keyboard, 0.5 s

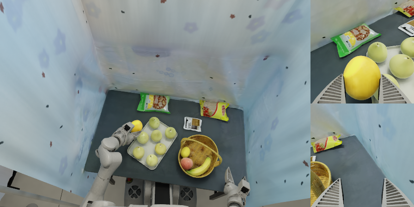R 457 1224 237, 35 60 72, 86 10 -50, 85. L -111 1240 512, 33 73 60, 78 16 -61, 72. Camera 1374, 1 87 48, 100 -1 0

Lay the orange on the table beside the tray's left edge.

L> a63 f63 w10 k5 q5 j4 x6
